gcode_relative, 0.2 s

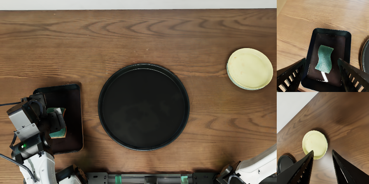R 398 -528 165, 52 14 -84, -35 -87 -35, 46. L 216 360 127, 54 25 -81, 30 -95 -10, 80. Camera 29 38 894, 34 1 -94, 0 -100 -1

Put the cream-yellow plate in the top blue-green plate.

T1 G91 G1 X-8.5 Y2.5 Z2.6 A1.5 B1.8 C0.0 S50.1
T2 G91 G1 X-4.9 Y-3.2 Z4.5 A-0.5 B1.5 C0.0 S80.5
